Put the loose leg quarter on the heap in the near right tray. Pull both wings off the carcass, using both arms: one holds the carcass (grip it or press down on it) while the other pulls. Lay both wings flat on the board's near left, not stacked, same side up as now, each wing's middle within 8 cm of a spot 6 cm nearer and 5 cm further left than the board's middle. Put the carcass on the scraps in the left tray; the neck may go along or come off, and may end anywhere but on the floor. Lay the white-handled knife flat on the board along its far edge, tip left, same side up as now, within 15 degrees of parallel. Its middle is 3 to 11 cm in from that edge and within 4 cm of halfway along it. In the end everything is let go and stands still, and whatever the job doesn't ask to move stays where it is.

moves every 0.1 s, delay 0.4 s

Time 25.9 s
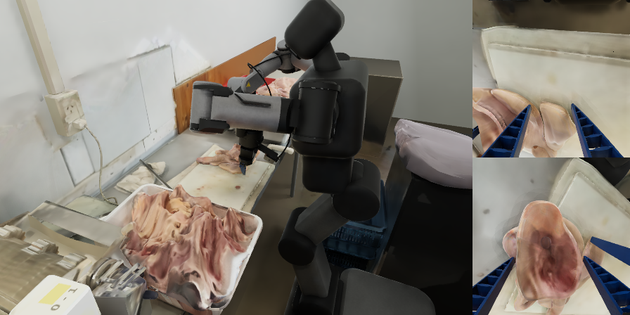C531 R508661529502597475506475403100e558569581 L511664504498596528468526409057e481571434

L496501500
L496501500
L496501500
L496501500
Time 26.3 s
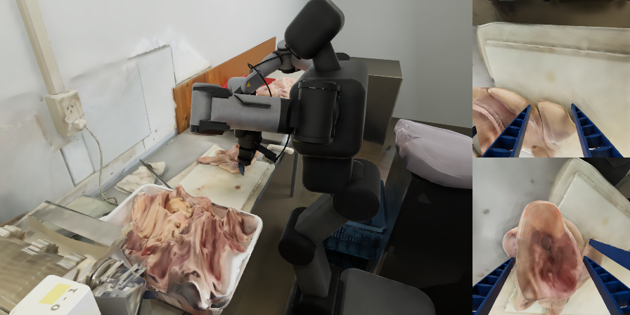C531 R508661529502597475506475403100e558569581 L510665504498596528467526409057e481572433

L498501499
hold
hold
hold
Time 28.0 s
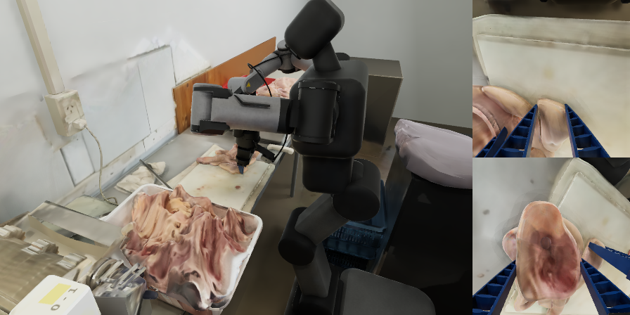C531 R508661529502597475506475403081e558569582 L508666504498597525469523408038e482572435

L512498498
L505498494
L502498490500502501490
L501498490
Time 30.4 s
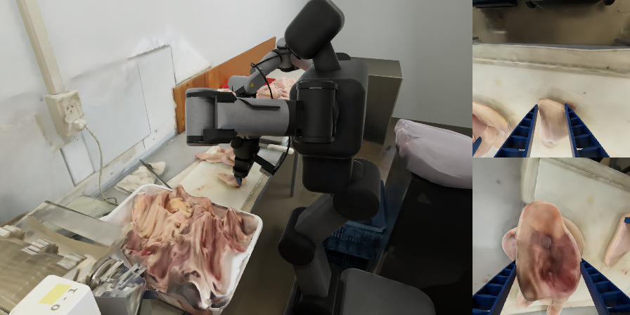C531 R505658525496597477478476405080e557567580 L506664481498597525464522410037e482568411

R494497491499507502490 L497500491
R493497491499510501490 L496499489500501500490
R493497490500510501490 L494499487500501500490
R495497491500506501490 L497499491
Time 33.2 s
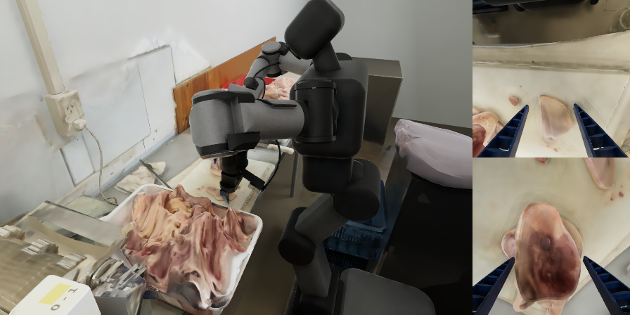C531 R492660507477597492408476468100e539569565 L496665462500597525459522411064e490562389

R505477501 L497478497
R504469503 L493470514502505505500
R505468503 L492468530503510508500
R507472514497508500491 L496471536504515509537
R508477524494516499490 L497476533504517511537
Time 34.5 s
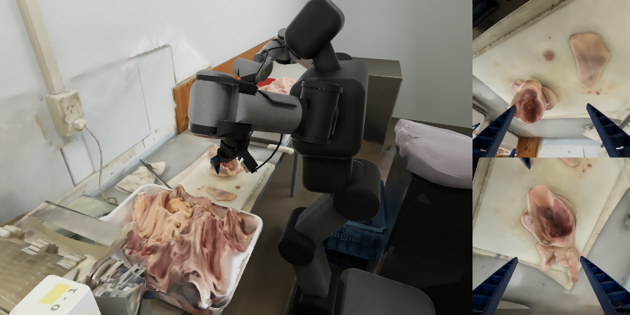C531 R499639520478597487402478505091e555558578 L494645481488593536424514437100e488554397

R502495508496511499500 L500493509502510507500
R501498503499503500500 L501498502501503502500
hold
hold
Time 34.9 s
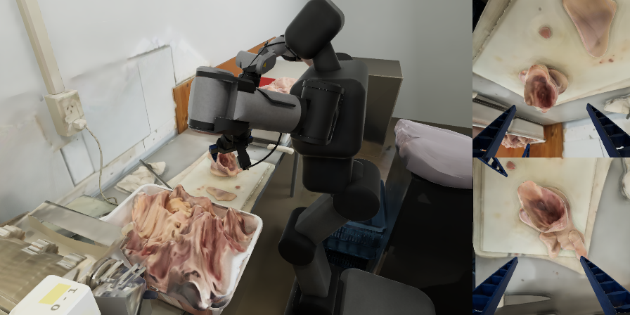C531 R501634527477596483408484537091e563556582 L493639490483587546408502461100e488553399

hold
hold
R499504500499503499500 L500504505
R499509501498506499500 L500507509
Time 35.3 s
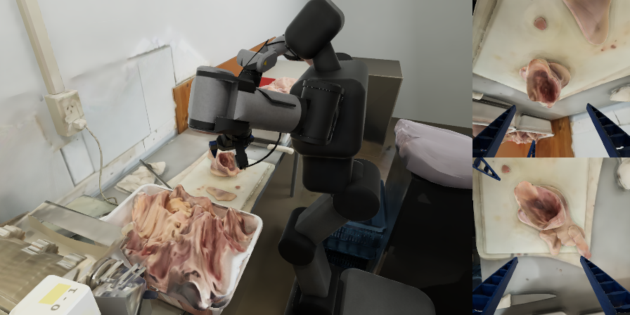C531 R501634528476596483409485539091e565556583 L493639490482587547407501464100e488553399

R499512501497506499500 L501509511
R500509501498504499500 L500507507
R500510502498505499500 L500507508499501500500
R498512502498507499500 L500508510
R499515502498508499500 L501510512500501500500
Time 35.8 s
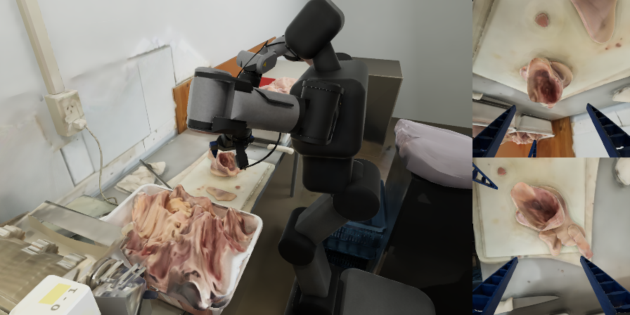C531 R501635528476595482411486544091e565557583 L494640493483586547407501464100e487554401

R499512501498505499500 L500508508
R501512500498505499500 L500508507
R499513501497507499500 L500509510500501501500
R500516500497508498500 L500510511
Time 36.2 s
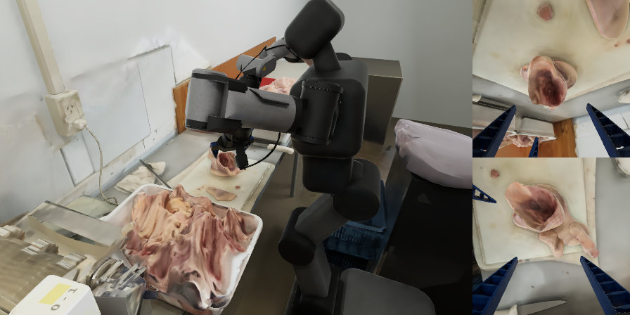C531 R500639528475595481416489552091e565558584 L494643497483587547406501465100e485556407

R500512501498506499500 L500508507
R500512501498505499500 L498509506
R499513501497507499500 L497511507
R499516502497508498500 L497513508
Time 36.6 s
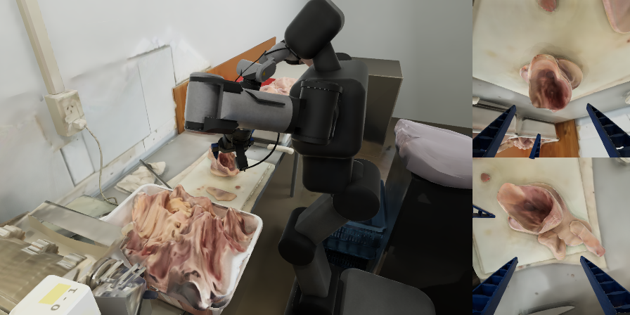C531 R500645529474594479422492562091e565561584 L494647501483586547406500466100e483560411

R500512501498505499500 L499510505
R500512501498506499500 L499510505
R499513501497507499500 L498512506
R500515501497508498500 L497513507
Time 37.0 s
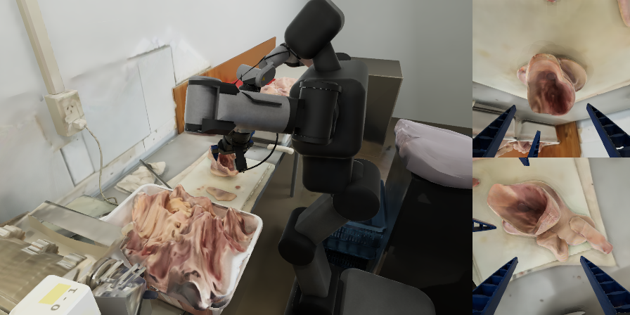C531 R500649529474594478427495568091e565563585 L494651503483586547406500466100e482562415

R500512501498506499500 L498510505
R500511500498505499500 L498509505
R500512500498506499500 L498510505
R499512501498506499500 L498510505
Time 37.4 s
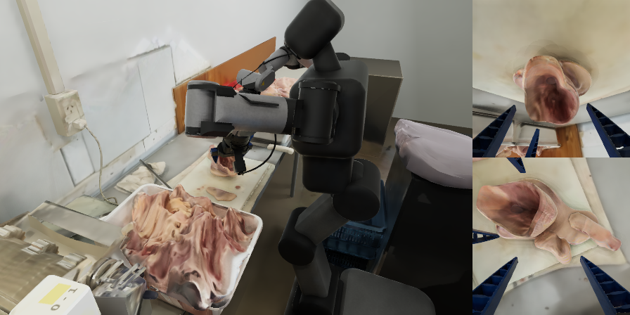C531 R499653529473593477434499575091e565566585 L493655506483587547406500466100e481566418

R500511501498505499500 L499509505
R500509501499504499500 L499507504
R500509500499503499500 L499504502
R498508499499503500500
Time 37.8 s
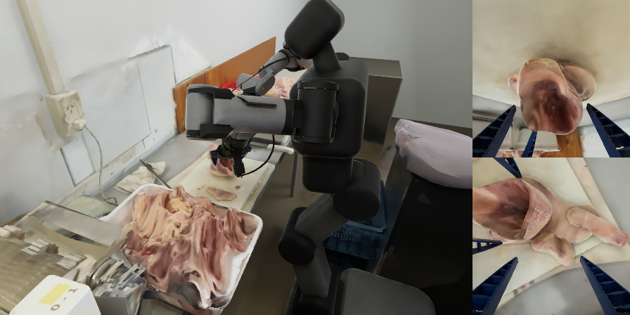C531 R499658530472593477441502581091e565568585 L492659508483587547406500466100e481569420

R498508500499503499500
R499507500499503499500
R499506500499503499500
R500506500499502500500 Le500505497
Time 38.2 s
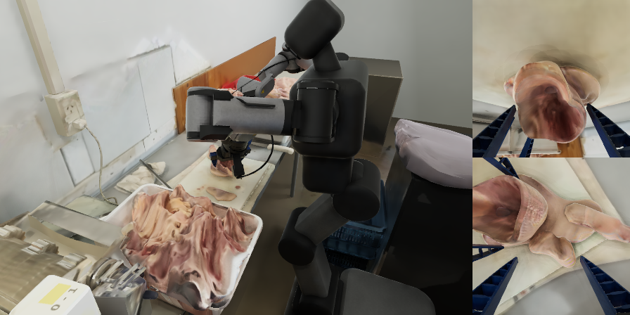C531 R498661530471593476446505584091e565570585 L492661509483587547406500466100e480570421

R499506500499502500500 Le500505497
R499505500
R497503499
R497503498
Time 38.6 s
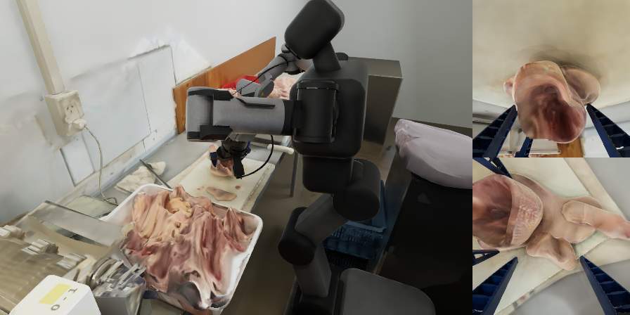C531 R498663530471593476450506586091e564572585 L492661509483587547406500466100e480571421

R497503498
R497503498
R497503498
R497503498
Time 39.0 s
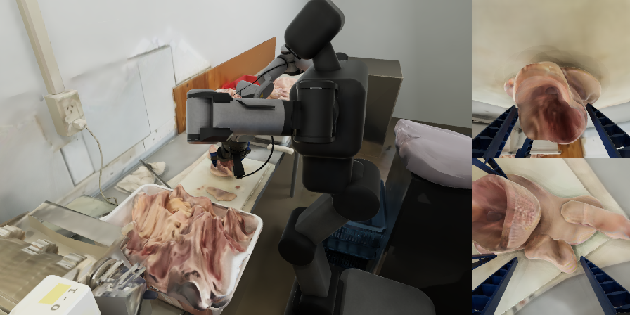C531 R497664530470592476451507587091e564573584 L492661509483587547406500466100e480572421

R497503499
R497503499
R497502499500501500500
R499502499
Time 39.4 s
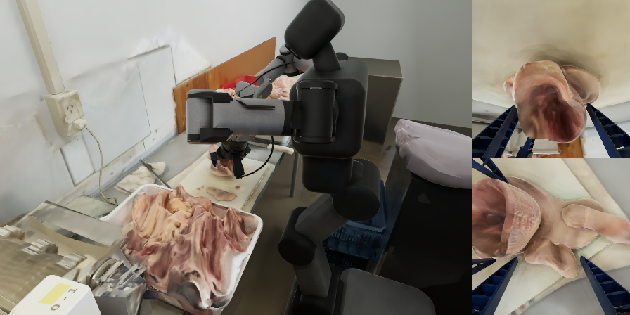C531 R496665529470592476451507587091e562573584 L492661509483587547406500466100e480572421

hold
hold
hold
R500501499500499500460 L500500500500500500460
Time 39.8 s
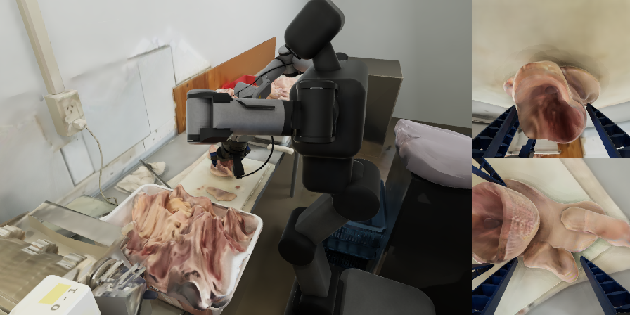C531 R495666528470592476452507588091e561574583 L492661509483587547406500466100e480572421

R500500499500500500460 L500500500500500500460
R500500500500500500460 L500500500500500500460
R500500500500500500460 L501500500500500500460
R500500500500500500460 L501500500500500500460
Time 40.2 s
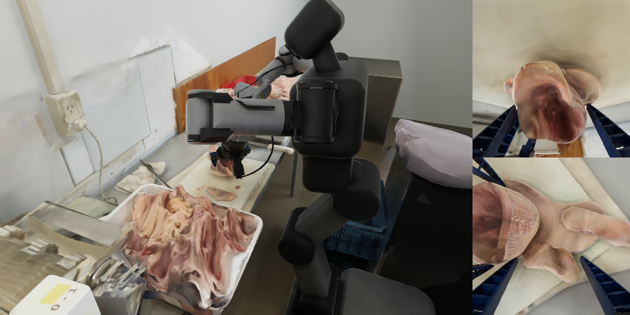C531 R495666528470592476452507587078e561574583 L492661509483587547406500466088e480572421

R500500500500500500460 L500500500500500500460
L500500500500500500460
R502500505
R505499509
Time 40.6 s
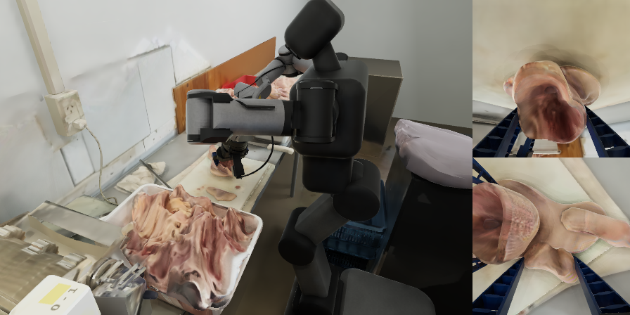C531 R495666528470592476452507587069e561574583 L492661509483587547406500466082e480572421

R506498513
R506499516
R506499516 L498501498
R506498512 L498500499
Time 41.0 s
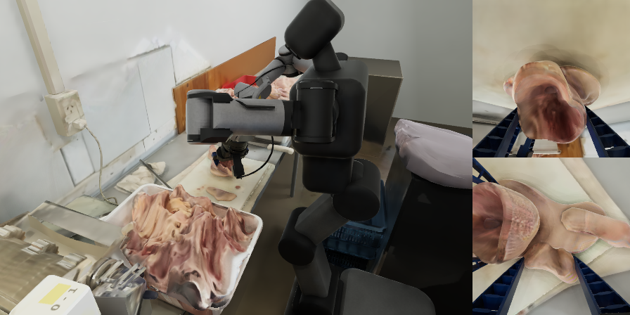C531 R495666529470592475451508587069e563574584 L492661509483586547406500466082e480572421

R505494508 L497494496
R503491505 L496488493
R503484504 L494475489
R504478506 L493464490
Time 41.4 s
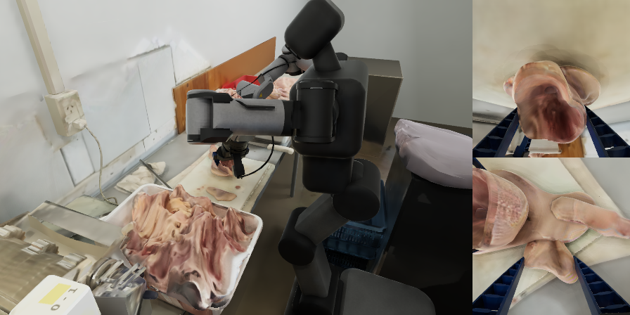C531 R498665534470592476452507587069e566572586 L492661509483586547406500466082e481571420

R503473497500496500490 L489454488
R502471487500492500490 L488450486503502501490
R499469478500490502490 L486448485503501501490
R500469476500490502490 L486448485
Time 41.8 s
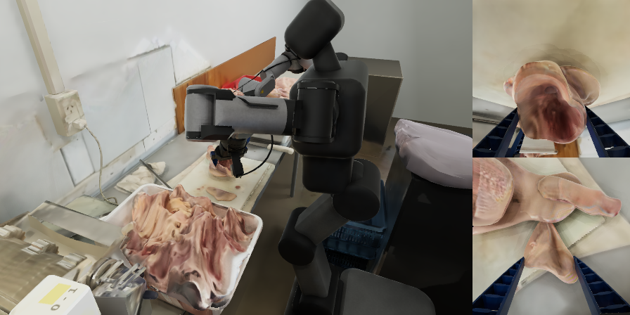C531 R500660536471592476452508587069e569569587 L489654503483588545406500465082e482564413

R500469474500489501490 L487447485
R499469473500489501490 L487447486503501502490
R499469474500489501490 L486447485
R499469474500489501490 L485447484
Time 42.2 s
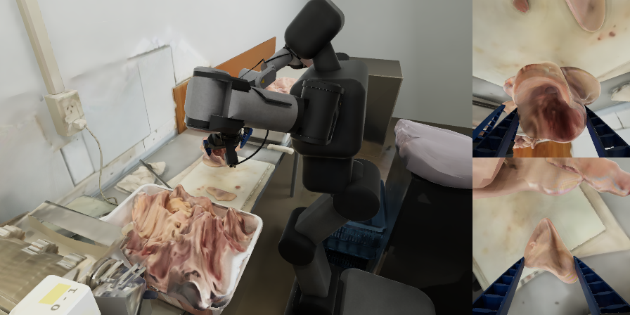C531 R501651530474593473443508582069e569565586 L485639495484588545406501465082e487553402

R499469474500490501490 L484447484
R498469474500490501490 L484447485
R498474478500490501490 L487455489
R498479483500490501490 L489463492
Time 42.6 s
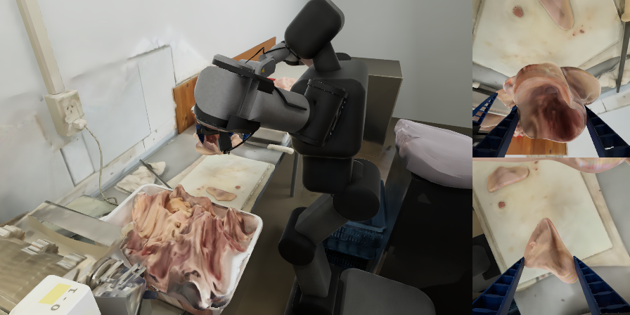C531 R502639520479593469431508572069e565561584 L481621486485588545406501466082e496546389

R499489491500494501490 L495479498
R498495497 L497488503
L500494505
L500494504
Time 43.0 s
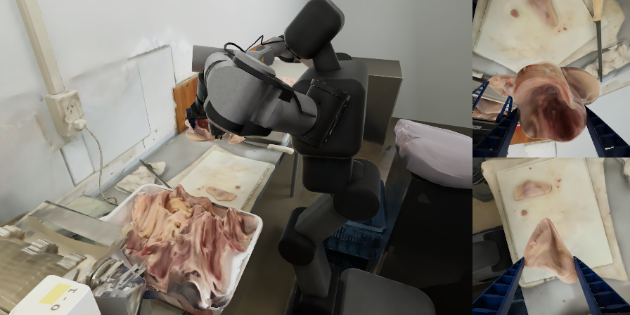C531 R503628510484593466420508560069e560557581 L476603478484588546406501466082e503543381

L500494504
L500494505
L500496504
L500498502
hold
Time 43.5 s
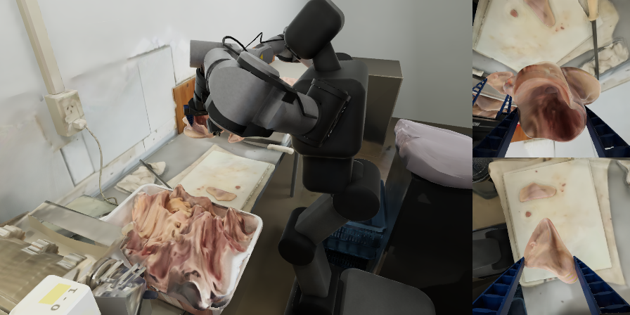C531 R503627509484593466420508559069e559557580 L475601477484587546406500466082e504543380

hold
hold
hold
L497500497500499500490e501500499
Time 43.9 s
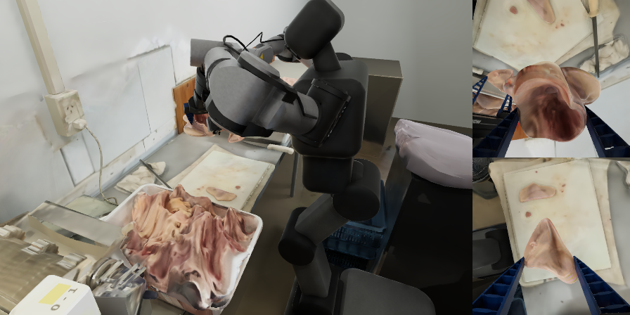C531 R503627509484592466419508559069e559557580 L475600478483587547406500466082e505543380

L490500486500496500490e506502492
L481501471500492500490e514506482
L473503455500488500490e523509474
L469504441501485500490e531511469
L470507429501482500490e540513467
L475510419500480499490e547514468
L483512412499480499490e552514471
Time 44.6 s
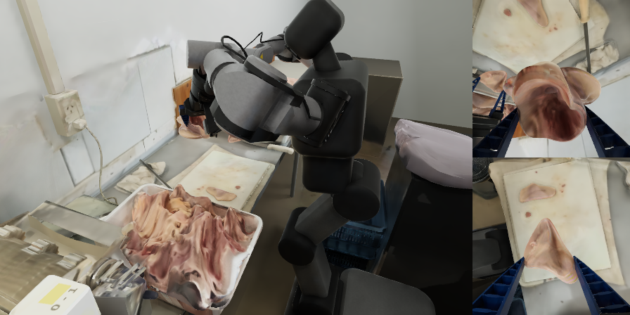C531 R503627509484592466419508559069e559557580 L470600471479586547408500460082e509544375

L491513409499479499490e557514476
L501515410500479498490e559514482
L510516415500480498490e558513488
L517515422500482498490e555511494
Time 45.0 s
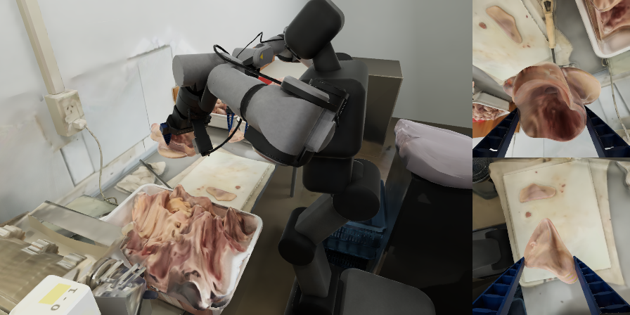C531 R503627509484592466419508559069e559557580 L459602442468585541420499440082e526550363

L520514433499484498490e549509499
L521512445499486498490e540507502
L519510460500490498490e530505503
L513507477500494498490e518503503
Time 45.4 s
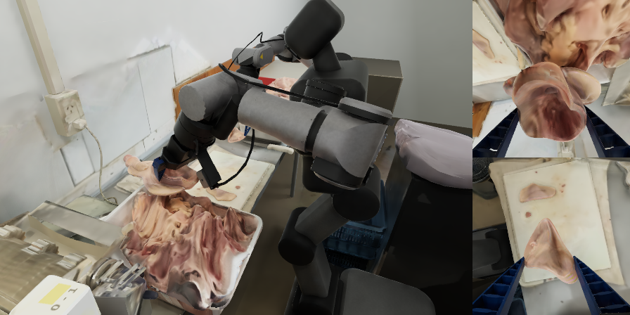C531 R502627509484592466419508559069e559557580 L460606407458585531440499420082e548555356

L506504491e506500501
L502503498
L502503499
L502502499
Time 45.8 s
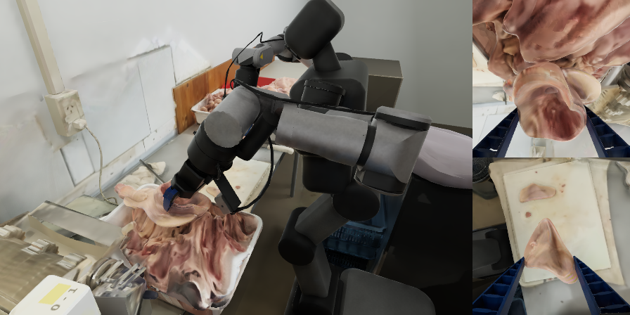C531 R502627509484592466419508559069e559557580 L467610387455586523455500411082e564558356

L501502499
L501502499
L501502499
hold
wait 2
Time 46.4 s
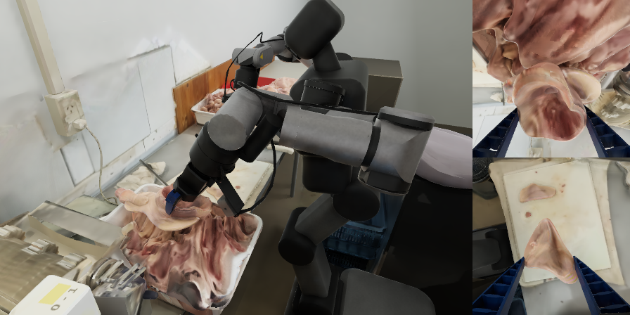C531 R502627509484592466419508559068e559557580 L468610386455586522455500411082e565558357

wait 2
R497510495e494504497
R490533482e478513489
R488562466500497499490e462526478
R495577455500494498490e456534470
R505574455500493498490e462533469
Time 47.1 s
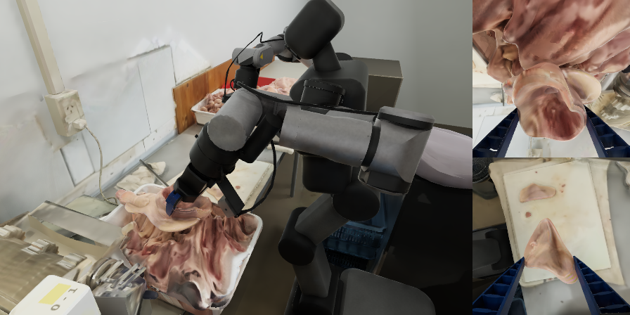C531 R502627509483592466419507559068e557558579 L468611386455587522455500411082e565558357

R509551467500494498490e475523477
R507523486501497499490e489511489
R502506497
R502501499
